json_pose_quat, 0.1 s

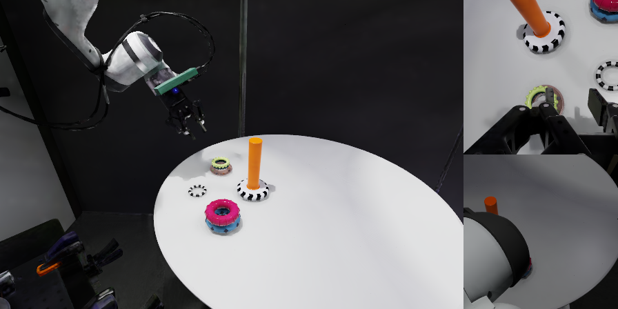R 623 113 176, 22 -56 -80, -94 10 -33, 42. Camera 185 -493 500, 61 63 -48, 71 -70 -1
{"arm": {"position": [0.623, 0.113, 0.176], "rotation": [0.097, 0.598, -0.736, 0.302], "gripper": 0.042}}

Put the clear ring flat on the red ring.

{"arm": {"position": [0.644, 0.141, 0.179], "rotation": [0.136, 0.647, -0.674, 0.330]}}
